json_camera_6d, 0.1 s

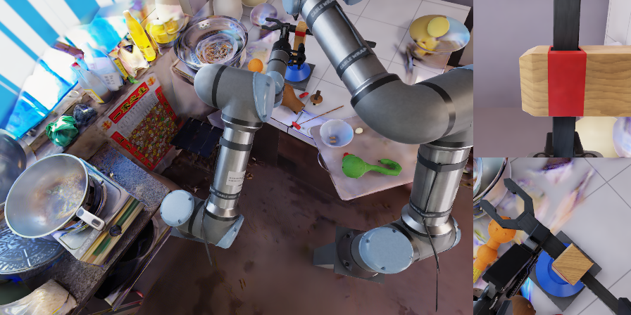R 254 -525 878, -1 9 100, 93 -37 5, 88. L 212 -545 1004, 25 -89 37, 12 41 90, 17. Camera 973, -11 -41 -91
{"right": {"position": [0.254, -0.525, 0.878], "rotation": [-0.369, -0.926, 0.081, 0.929, -0.366, 0.047], "gripper": 0.088}, "left": {"position": [0.212, -0.545, 1.004], "rotation": [0.960, 0.182, -0.214, 0.123, 0.410, 0.904], "gripper": 0.017}}

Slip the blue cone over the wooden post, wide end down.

{"right": {"position": [0.254, -0.525, 0.878], "rotation": [-0.369, -0.926, 0.080, 0.929, -0.366, 0.048], "gripper": 0.088}, "left": {"position": [0.212, -0.545, 1.004], "rotation": [0.960, 0.183, -0.214, 0.123, 0.410, 0.904], "gripper": 0.056}}
